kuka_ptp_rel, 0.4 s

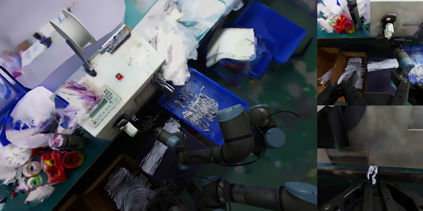R joints -37 -137 -100 21 48 25, 694 142 9, 91 8 -41, 9 -100 0, 13. L joints -45 -54 -111 -85 72 40, 375 330 327, 49 0 -87, 1 -100 1, 87. Camera 477 189 1147, 14 -18 -97, -77 -64 0

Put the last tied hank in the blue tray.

R: PTP_REL {A1 1.69, A2 2.02, A3 -4.01, A4 1.08, A5 -1.38, A6 1.35}
R: GRIP(0.0)
